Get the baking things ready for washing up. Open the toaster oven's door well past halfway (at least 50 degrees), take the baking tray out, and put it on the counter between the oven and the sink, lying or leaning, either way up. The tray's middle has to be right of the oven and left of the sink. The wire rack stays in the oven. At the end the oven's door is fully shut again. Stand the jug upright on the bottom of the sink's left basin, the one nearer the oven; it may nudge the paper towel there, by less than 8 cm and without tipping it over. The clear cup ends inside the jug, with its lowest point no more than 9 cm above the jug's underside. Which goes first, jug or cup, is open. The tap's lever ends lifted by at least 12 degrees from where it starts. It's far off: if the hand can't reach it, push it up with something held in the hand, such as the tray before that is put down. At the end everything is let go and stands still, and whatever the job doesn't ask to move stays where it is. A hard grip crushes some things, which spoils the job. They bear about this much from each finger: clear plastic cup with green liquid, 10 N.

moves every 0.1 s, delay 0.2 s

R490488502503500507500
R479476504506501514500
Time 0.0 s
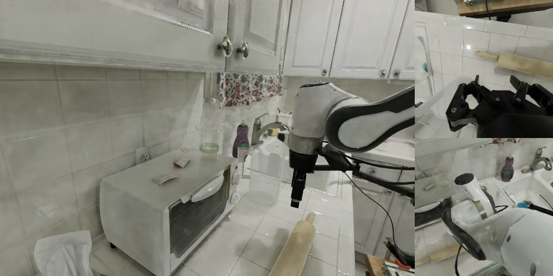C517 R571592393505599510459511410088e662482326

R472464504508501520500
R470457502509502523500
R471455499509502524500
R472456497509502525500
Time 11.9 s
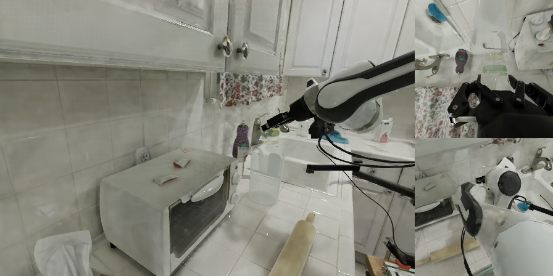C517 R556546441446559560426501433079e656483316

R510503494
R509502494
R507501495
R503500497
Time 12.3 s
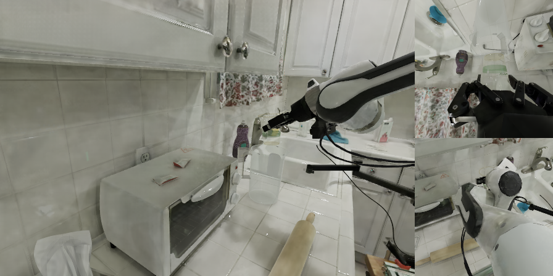C517 R558547440447560560425500433079e657483315

hold
hold
R498500501
R498500502
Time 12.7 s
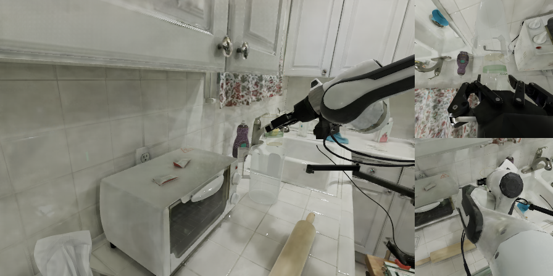C517 R559547439447560560425500434079e658484313

R499500502
R498500502
R498500502
R498500502
R498500502
R498500502
R496514507503500503500
R494522510505500505500
R494527511506501505500
R496525508505500502500
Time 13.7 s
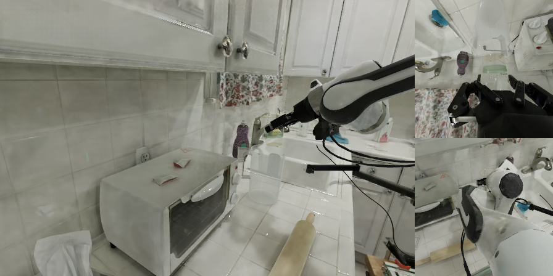C517 R559548439447559560425499434079e658483314

R499528506505500501500
R501529504505500501500
R502534502505500500500
R502540499504500499500
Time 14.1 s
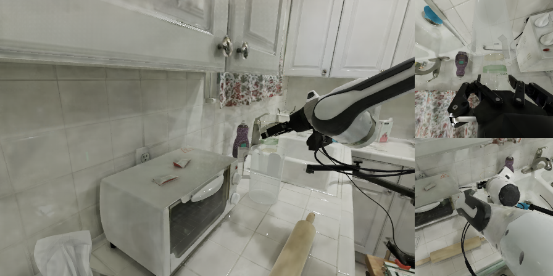C517 R557555442445555562424497435079e658482326

R501530498
R501517497
R501505498502500501509
R501499498503500501509
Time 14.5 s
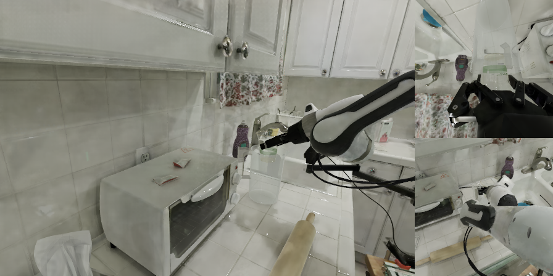C517 R557565442445555563424499435079e658482336

R502497498503500501507
R502498498
R501499497
R502500497
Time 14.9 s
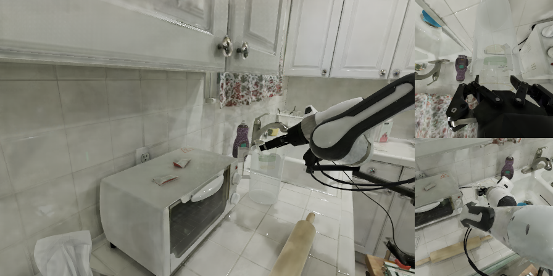C517 R557566443445554564424500435088e657483337

R502500498
hold
hold
hold
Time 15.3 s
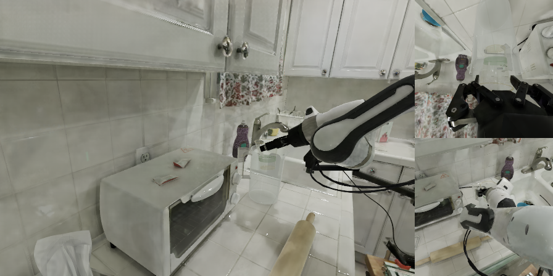C517 R558566442445553564424500435088e657483337

R508497490
R514497483
R516497482
R519497481
R519497483
